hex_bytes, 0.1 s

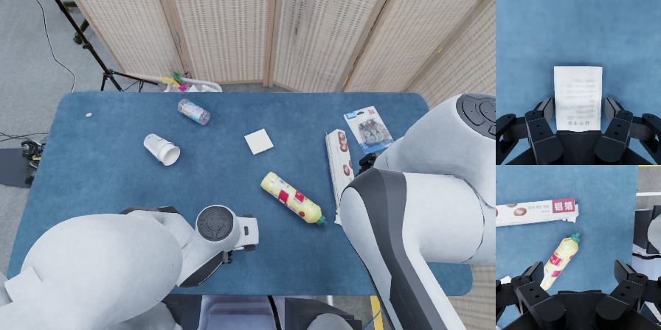R 241 554 137, -1 100 -2, -4 -2 -100, 85. L -63 840 84, 0 100 0, 8 0 -100, 63. Camera 856, 0 93 37, 100 0 0

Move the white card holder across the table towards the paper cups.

80080080080080080000380080080080080080041D
